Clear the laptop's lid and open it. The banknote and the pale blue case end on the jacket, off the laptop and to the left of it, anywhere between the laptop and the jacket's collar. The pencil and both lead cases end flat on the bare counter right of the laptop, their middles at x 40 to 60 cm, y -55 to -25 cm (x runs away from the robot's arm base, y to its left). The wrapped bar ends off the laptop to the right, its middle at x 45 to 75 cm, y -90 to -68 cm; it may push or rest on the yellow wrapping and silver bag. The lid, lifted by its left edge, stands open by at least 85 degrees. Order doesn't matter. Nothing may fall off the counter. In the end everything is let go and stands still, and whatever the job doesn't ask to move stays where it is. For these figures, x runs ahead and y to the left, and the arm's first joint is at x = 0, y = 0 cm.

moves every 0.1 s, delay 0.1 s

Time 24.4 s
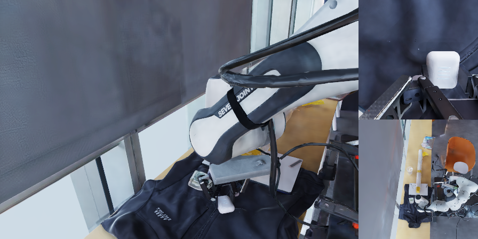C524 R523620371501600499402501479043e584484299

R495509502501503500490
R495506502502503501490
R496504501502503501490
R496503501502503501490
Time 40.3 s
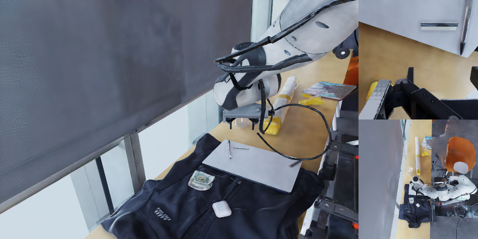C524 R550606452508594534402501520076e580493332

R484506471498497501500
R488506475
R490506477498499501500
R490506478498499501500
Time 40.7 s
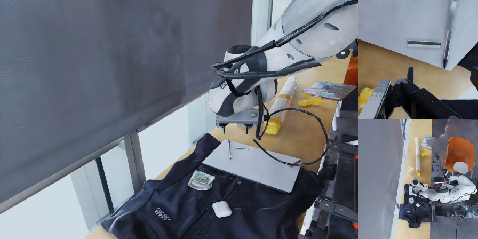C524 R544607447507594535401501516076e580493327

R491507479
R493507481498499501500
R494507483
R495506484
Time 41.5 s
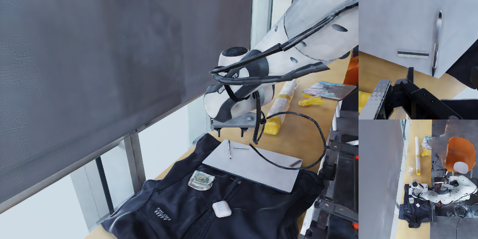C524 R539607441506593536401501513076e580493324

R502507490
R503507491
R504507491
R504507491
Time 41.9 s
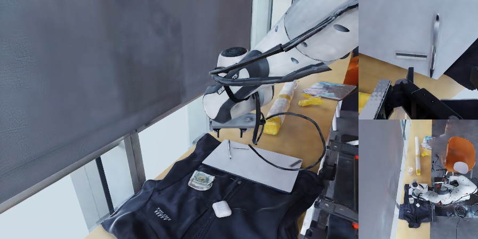C524 R539607441506593536401501513076e580493323

R503506492
R502503494
R500500497
R500498499
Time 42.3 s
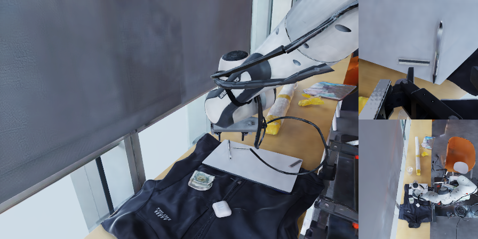C524 R539609439506593535401501513076e580493323

R500498501
hold
hold
R500502500
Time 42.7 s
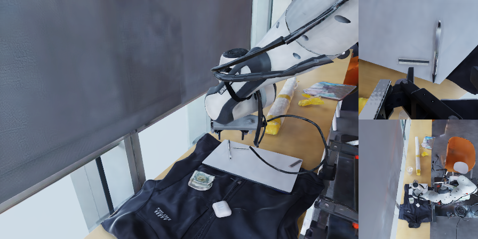C524 R539608439505594534401500515076e580491324

R500502499
hold
hold
hold
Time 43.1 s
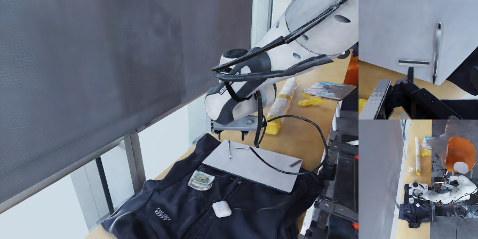C524 R539608439505594534401500514076e580491324

hold
R500511504500499499460
R500519506500500500460
R500525508500501500460
R499527511501501500468
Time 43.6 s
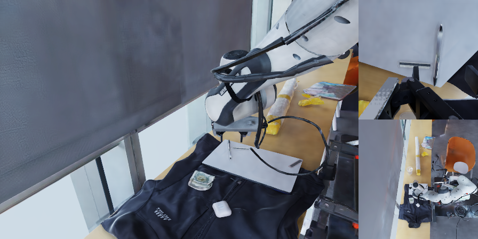C524 R540611438506594533401501514055e580492325

R497526512501501500477
R495523510502501501486
R494520509502501501495
R493518507
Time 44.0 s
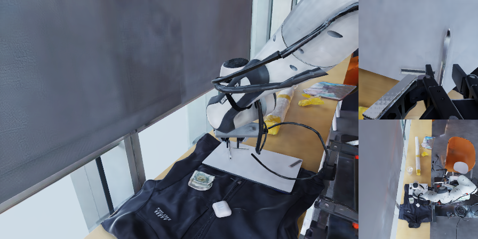C524 R541616439507594533401502513032e579495327

R493516507501502502500
R493516507501502502500
R494516507501503502500
R494514507501503502500
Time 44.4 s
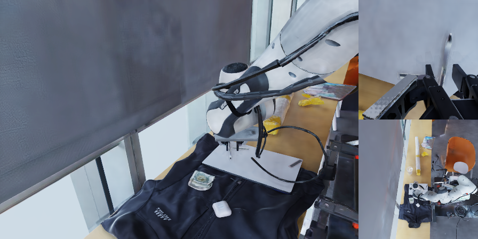C524 R541619439507594533401503513032e579498328

R494511507502503502500
R494509507502502502500
R494508506501502502500
R495507506501502502500
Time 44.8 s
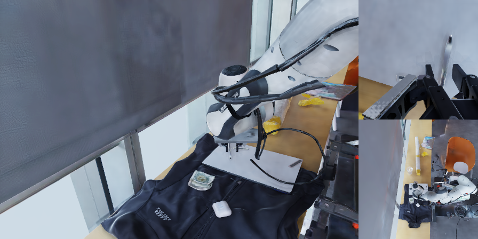C524 R541620439507594533401503513032e579499328

R495507506501502503500
R496507505501502502500
R497506504
R498504502
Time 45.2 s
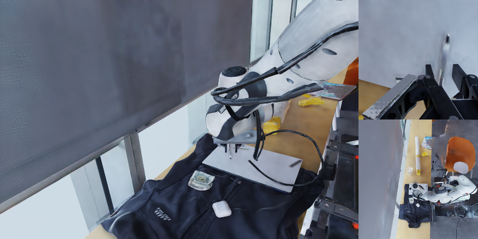C524 R540621441506594533401501515032e579500329

R498501501
hold
R500498500
R501498500
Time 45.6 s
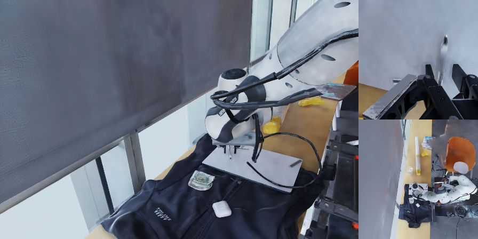C524 R539622441506594534401500515032e579502329

R501498500
R501498500
R501498500
R501498499
R501499499
R501499498
R501499498
R501500498500500500468
R501500498500500500468
R501500498500500500472
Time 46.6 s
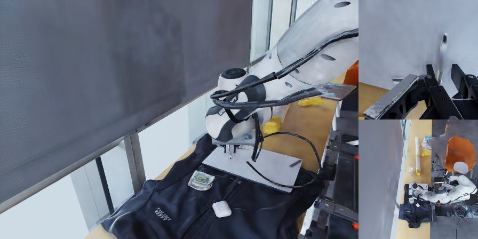C524 R539622441506594534401500515020e579502329

R501500498500500500481
R501500498500500500490
R501500498500500500494
R501500498500500500494
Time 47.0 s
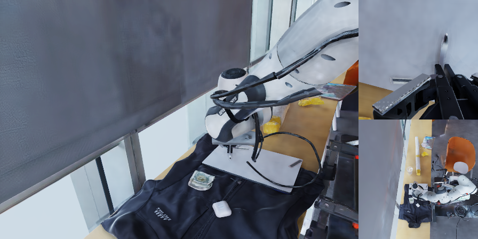C524 R539622441506594534401500515006e579502329

R502500498500500500494
R502500498
R502500499
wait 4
R503485500
R505471501499501500495
R510468502499503500494
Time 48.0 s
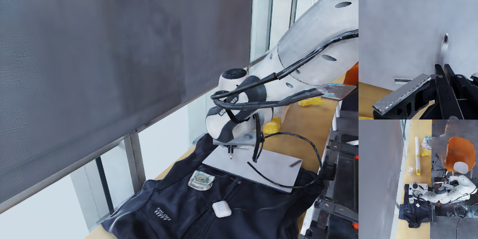C524 R540620441506594535401501516006e579500328

R514469501499505500495
R527479500498508500494
R538488501498512500494
R542494502498513500494
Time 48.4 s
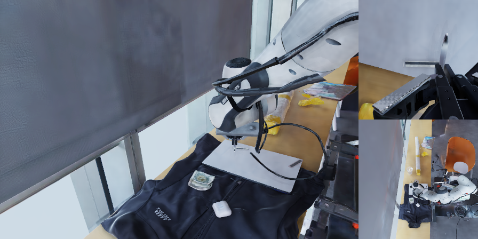C524 R547614443508593535402500522006e579496327

R544496504498515500494
R543496505498516501494
R543496505498517502494
R530495504498513502494
